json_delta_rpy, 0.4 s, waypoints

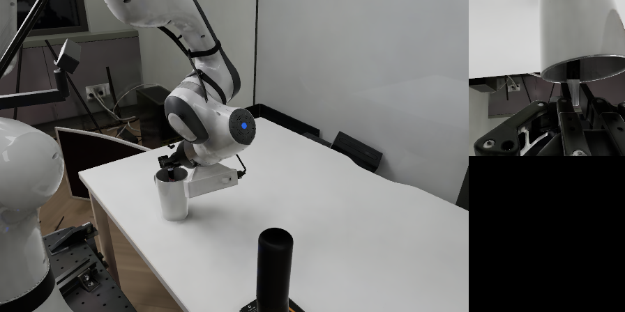R 422 245 147, 0 81 -58, -99 7 10, 12. Camera -14 -527 630, 57 68 -47, 77 -64 0

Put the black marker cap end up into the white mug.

{"arm": {"position": {"x": -0.3, "y": 0.0, "z": 0.4}, "grip": 0.38}}
